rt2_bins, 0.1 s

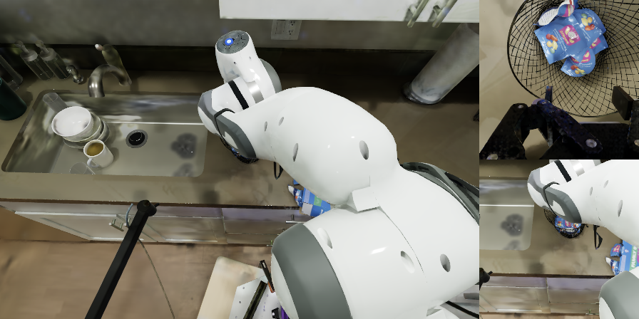R 537 346 139, 20 -10 -98, 35 94 -2, 73. Camera 41 236 813, 45 14 -88, 29 -96 0

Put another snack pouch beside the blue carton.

0 129 129 128 128 128 129 42
